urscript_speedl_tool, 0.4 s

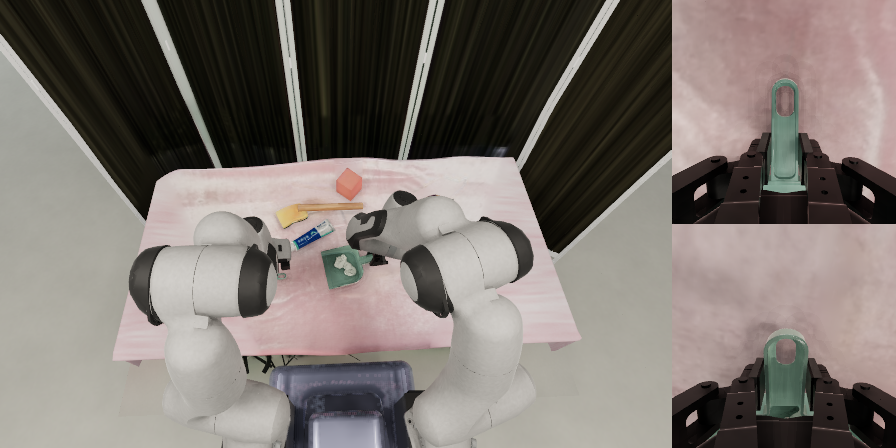R 117 1159 578, -20 98 -4, 21 0 -98, 28. L -218 1161 513, 1 100 3, 14 2 -99, 19. Camera 1200, 0 85 52, 100 0 0

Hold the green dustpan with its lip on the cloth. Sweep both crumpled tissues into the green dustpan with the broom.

speedl(in_tool([0.000, 0.000, 0.000, 0.00, 0.00, 0.00]), a=5) # right
rq_move(202) # right
speedl(in_tool([-0.001, 0.001, 0.003, -0.01, 0.01, 0.00]), a=5) # left
rq_move(228) # left
